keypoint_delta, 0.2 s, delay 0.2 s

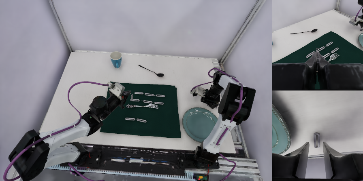R 486 908 490, -1 100 -2, 31 3 95, 32. L -30 710 451, 65 2 76, 76 0 -65, 1. Camera 930, 1 84 55, 100 -1 0

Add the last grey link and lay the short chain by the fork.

R500510499499500499502499507 L500500500497500503503500497
